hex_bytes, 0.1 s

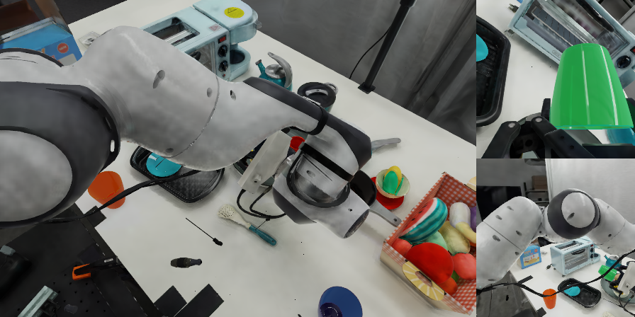R 17 565 488, -55 22 80, 55 -63 55, 76. Camera 688, 0 81 59, 100 0 0

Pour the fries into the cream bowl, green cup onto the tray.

7FA7FA802800800800989
